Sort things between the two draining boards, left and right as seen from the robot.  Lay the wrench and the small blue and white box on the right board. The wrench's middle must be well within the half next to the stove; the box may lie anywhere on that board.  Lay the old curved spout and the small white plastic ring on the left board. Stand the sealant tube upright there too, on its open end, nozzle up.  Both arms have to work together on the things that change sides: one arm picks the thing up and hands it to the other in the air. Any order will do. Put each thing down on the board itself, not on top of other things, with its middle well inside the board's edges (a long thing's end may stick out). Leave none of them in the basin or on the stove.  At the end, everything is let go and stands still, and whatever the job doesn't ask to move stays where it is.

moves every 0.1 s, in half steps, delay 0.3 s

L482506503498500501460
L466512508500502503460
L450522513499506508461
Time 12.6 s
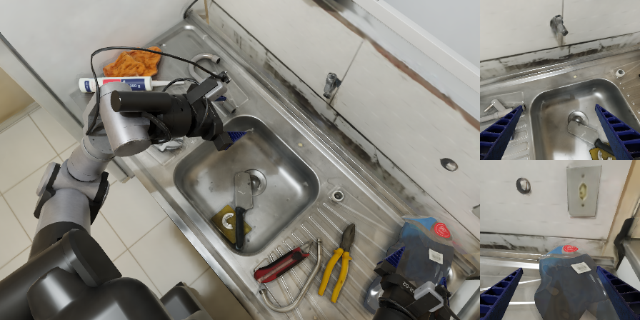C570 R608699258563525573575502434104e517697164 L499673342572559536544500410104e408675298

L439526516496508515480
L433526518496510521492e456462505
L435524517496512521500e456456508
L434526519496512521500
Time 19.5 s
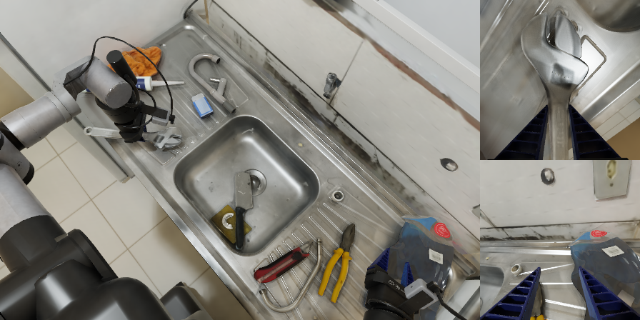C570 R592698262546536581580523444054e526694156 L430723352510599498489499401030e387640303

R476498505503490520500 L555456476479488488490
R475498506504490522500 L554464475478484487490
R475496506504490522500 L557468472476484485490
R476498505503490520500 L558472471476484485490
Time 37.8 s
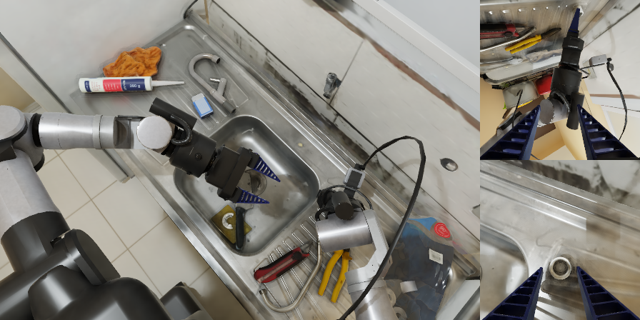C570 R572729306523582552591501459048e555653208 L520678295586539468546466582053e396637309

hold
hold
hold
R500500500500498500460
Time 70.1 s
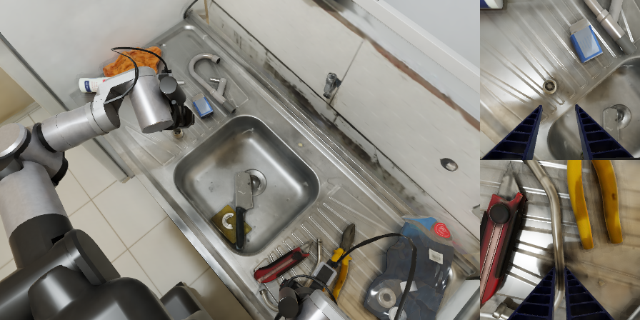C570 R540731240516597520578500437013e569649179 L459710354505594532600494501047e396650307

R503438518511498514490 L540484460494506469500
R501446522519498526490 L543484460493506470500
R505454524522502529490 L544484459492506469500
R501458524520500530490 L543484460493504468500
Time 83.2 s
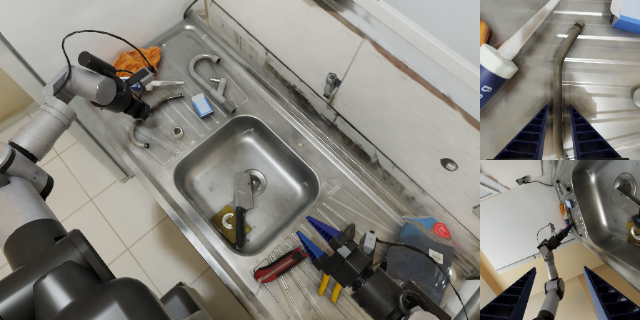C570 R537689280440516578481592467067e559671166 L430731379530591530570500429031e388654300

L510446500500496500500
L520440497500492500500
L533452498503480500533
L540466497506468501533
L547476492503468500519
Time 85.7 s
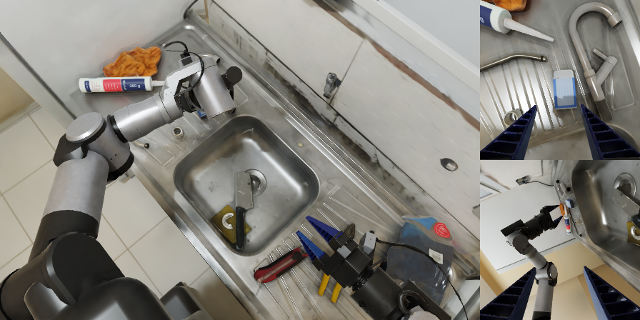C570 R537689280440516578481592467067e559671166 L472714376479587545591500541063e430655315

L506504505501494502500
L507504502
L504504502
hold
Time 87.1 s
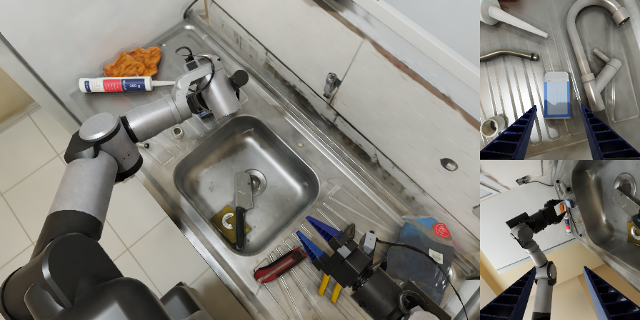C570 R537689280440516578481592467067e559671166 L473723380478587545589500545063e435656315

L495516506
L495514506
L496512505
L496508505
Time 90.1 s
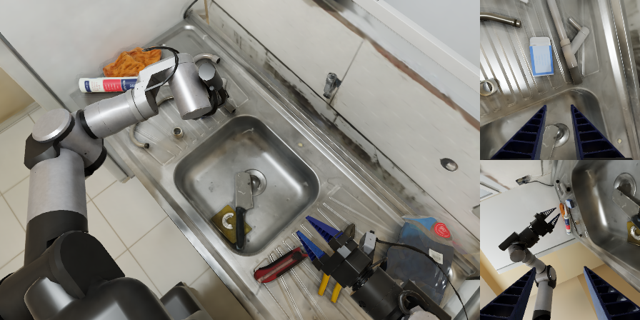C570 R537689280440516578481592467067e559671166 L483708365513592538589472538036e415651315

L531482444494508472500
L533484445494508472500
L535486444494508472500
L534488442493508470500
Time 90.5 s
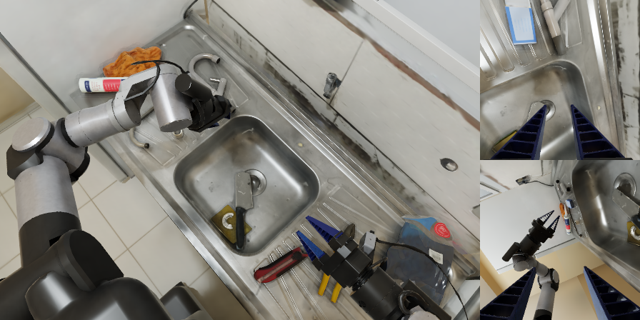C570 R537689280440516578481592467067e559671166 L491704353535588533583455534036e406653311

L535488441493510470500
L535488444494510472500
L535488444494508472500
L537490442494508472500
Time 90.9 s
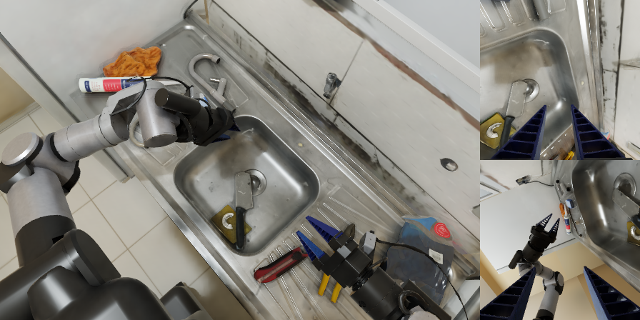C570 R537689280440516578481592467067e559671166 L499701342555580526573440531036e399658305

L537490442493510470500
L535490444493510470500
L533492445492508473500
L537492442492508473500
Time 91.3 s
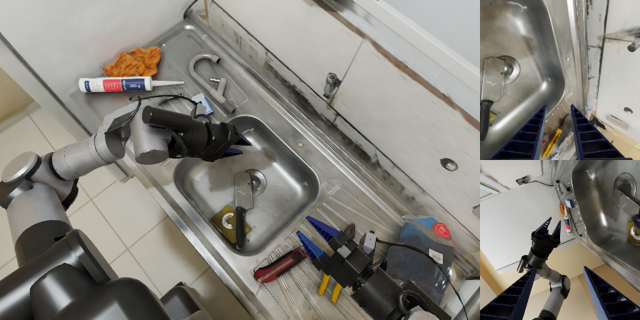C570 R537689280440516578481592467067e559671166 L507699330572567518561426529036e396666297

L538494441493508470500
L537494442493508470500
L537496442492508473500
L538496444492508473500
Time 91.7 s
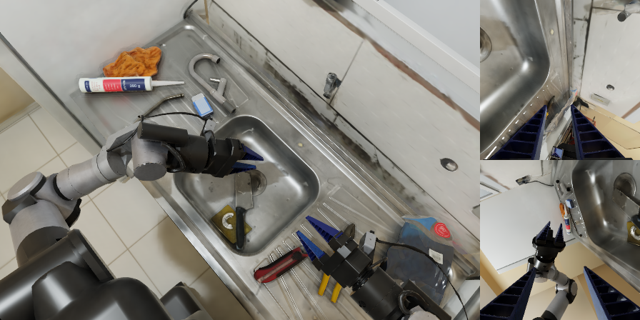C570 R537689280440516578481592467067e559671166 L515696318586550511546416529036e395675289

L537498447492508473500
L520502470494504485500
L516504475496504491500
L524498472497504490500
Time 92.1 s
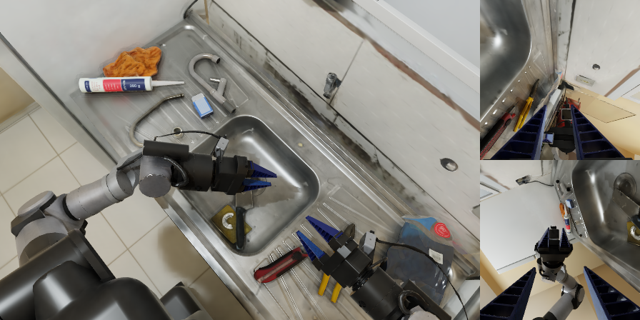C570 R537689280440516578481592467067e559671166 L523694306595531503529409530036e397682280

L524500469496502491500e520522477
L516498481498502494500e514516482
L512500486
L515500486
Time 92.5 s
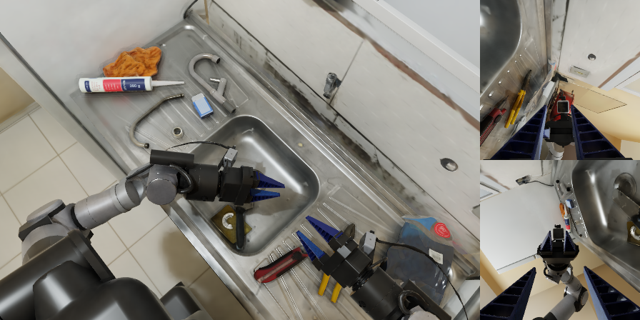C570 R537689280440516578481592467067e559671166 L528695300597523499521408532036e399686276

L515498486499502498500
L512496489
L508500491
L508500491
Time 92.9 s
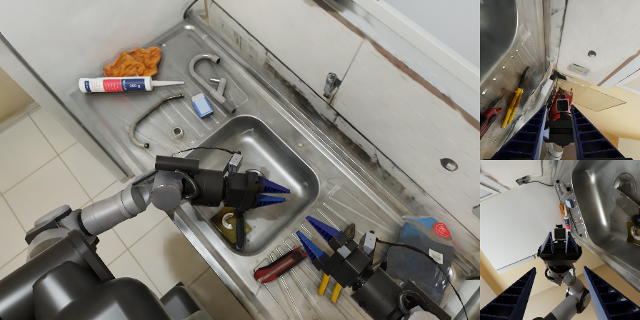C570 R537689280440516578481592467067e559671166 L531695297598521499520408533036e402688274

L510498493499500498500
L508496491
L507498492
L505498496
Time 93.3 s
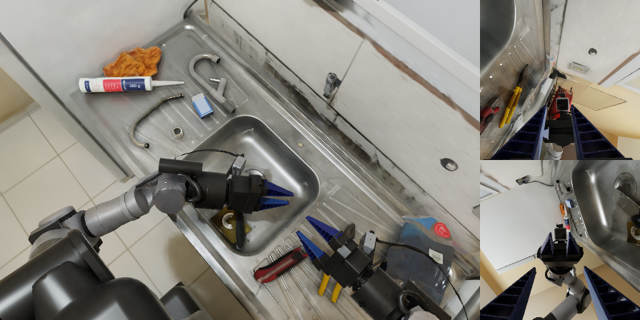C570 R537689280440516578481592467067e559671166 L533695295598520498520408533036e403689273

hold
hold
hold
hold
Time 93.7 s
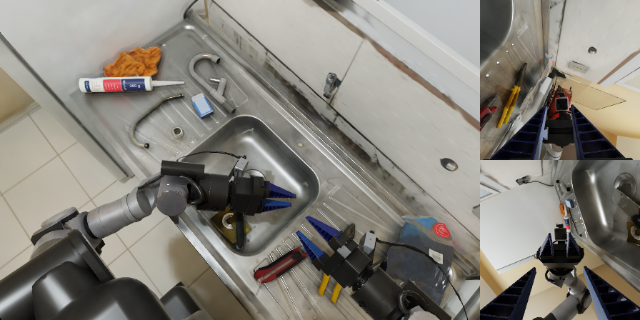C570 R537689280440516578481592467067e559671166 L534694294598520498519408533036e404690273

L486502511500500500529
L472502523501500502529
L460508543504494512517
L456510551504492519500
L456508551506492525500
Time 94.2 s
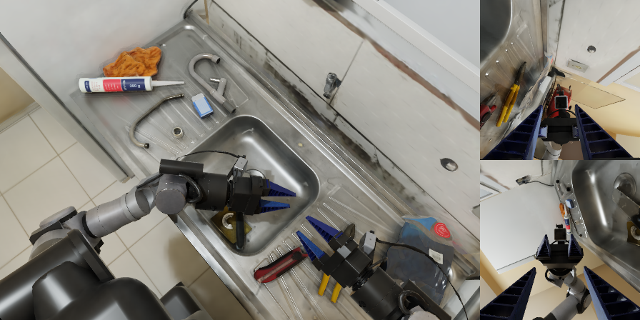C570 R537689280440516578481592467067e559671166 L532694295598519498519408533054e403689274

L457510553508492531500
L460504553510492533500
L461504555508492531500
L462504556510492530500
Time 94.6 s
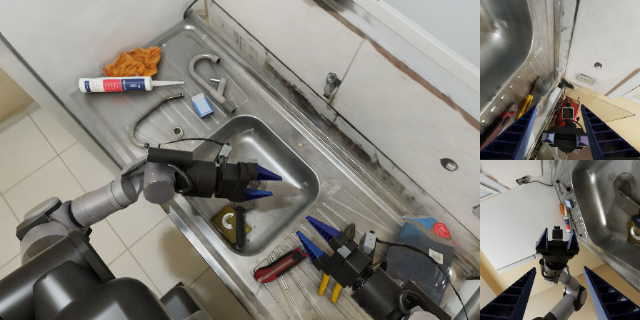C570 R537689280440516578481592467067e559671166 L523697305593535504532411533064e398684279

L461506557510490533500
L462506556508490531500
L464506555510492530500
L462510559508492531500
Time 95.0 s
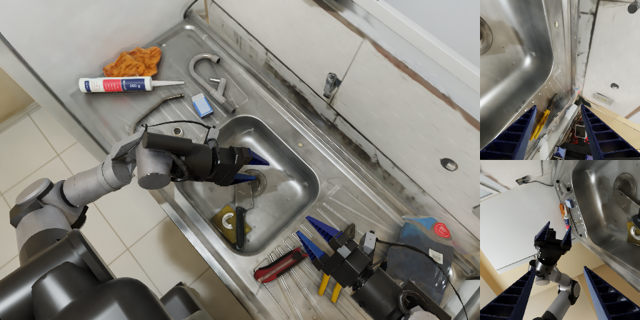C570 R537689280440516578481592467067e559671166 L515699317582557512551420531064e397677289

L462508559507490532500
L463510558507490532500
L463510558510490533500
L462512559508490534500
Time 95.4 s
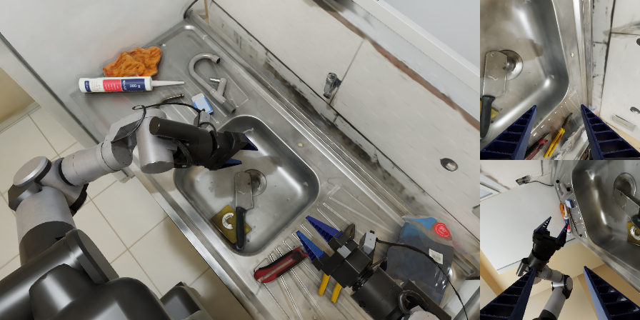C570 R537689280440516578481592467067e559671166 L506701328565573521567432531064e400669299

L462512556507492532500
L463512558507490532500
L463512558507490532500
L463512558508490531500
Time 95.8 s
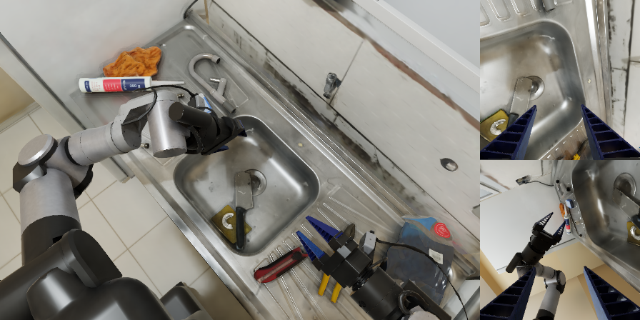C570 R537689280440516578481592467067e559671166 L498704340544585529579448532064e406661307

L462512559507490532500
L462514556507490532500
L463512558507490532500
L464516552505490534500
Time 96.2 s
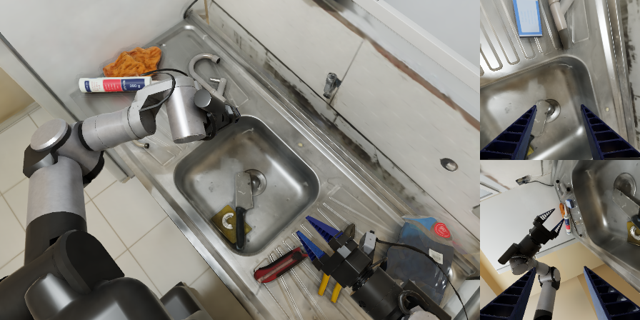C570 R537689280440516578481592467067e559671166 L491707352520591536587466536064e414655313

L465516554507490532500e551474514
L480512530503494518500e526472511
L480508530502494513500
L478512534504494515500
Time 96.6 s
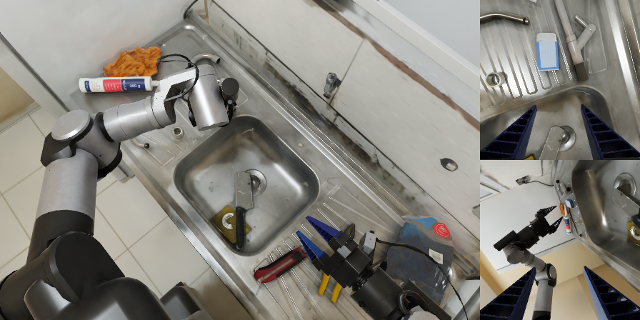C570 R537689280440516578481592467067e559671166 L483710363495591542590486541064e424653316

L478512531504496515500
L484508519501498512500
L488508514500498507500
L491510514e504484505
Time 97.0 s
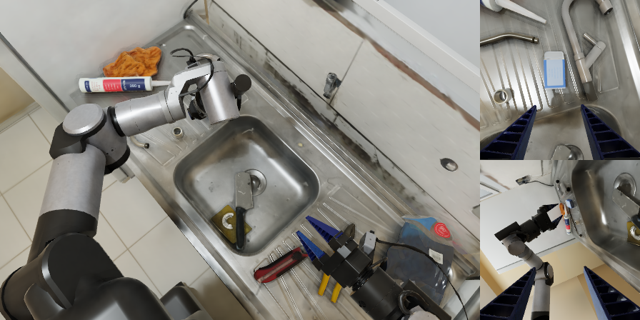C570 R537689280440516578481592467067e559671166 L479712370483588544590495544064e430650317

L491510514e499482506
L488504514501498502500
L492506509
L494506509501498502500
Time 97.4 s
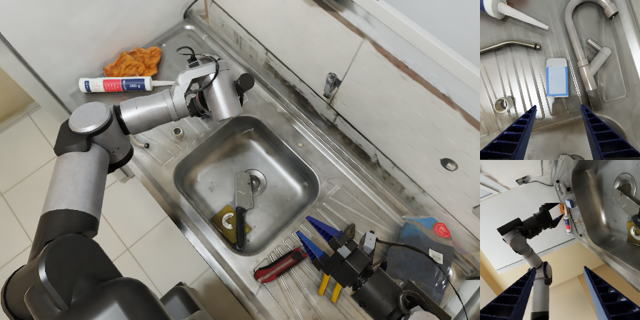C570 R537689280440516578481592467067e559671166 L477714373479587544590499545064e432649317

L494508509
L496508508
L495504506500500503500
L497502502e502488503
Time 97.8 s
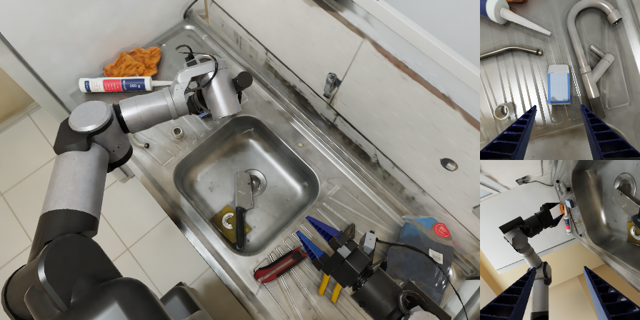C570 R537689280440516578481592467067e559671166 L475716375478587544589499546064e432648318

Le500488503
L496498505
hold
hold
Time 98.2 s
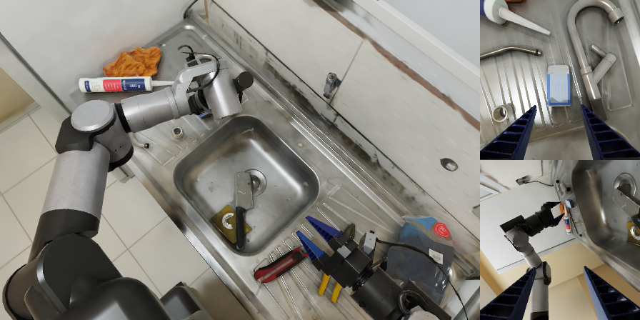C570 R537689280440516578481592467067e559671166 L475716376477587544589500546064e433647318

hold
hold
L494518509
L490536517
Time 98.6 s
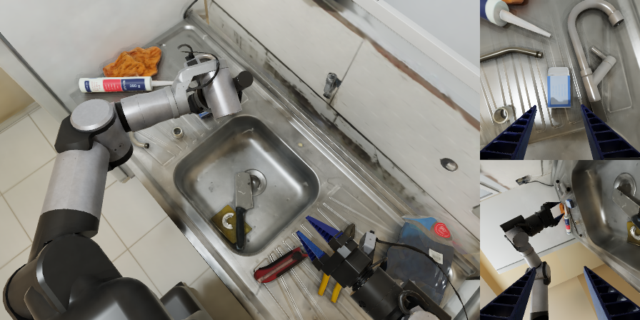C570 R537689280440516578481592467067e559671166 L475716377477587544589500546064e433647318

L484544519
L486540518
L488532514
L491526512
L493522510
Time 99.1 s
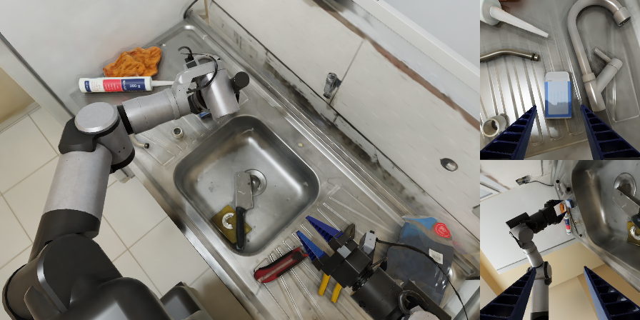C570 R537689280440516578481592467067e559671166 L473723380477587544589500546064e434649317

L493518508
L495514506
L496512505
L496510505
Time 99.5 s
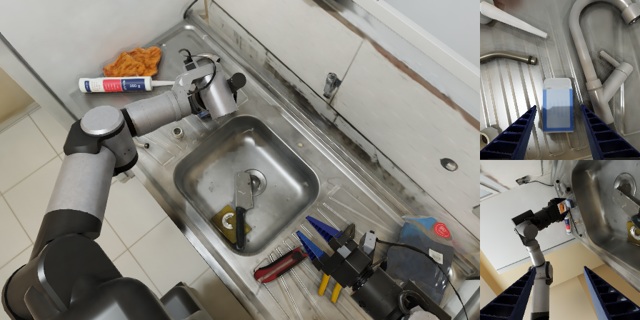C570 R537689280440516578481592467067e559671166 L472728383477587544589500546064e436651316

L496510505
L496510505
L497508502
L498504501
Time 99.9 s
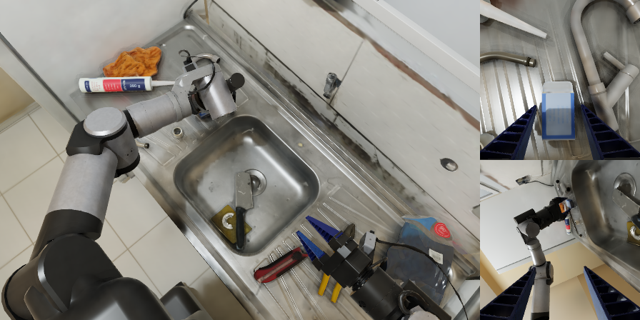C570 R537689280440516578481592467067e559671166 L471730384477587544589500546064e437652316

hold
hold
hold
hold
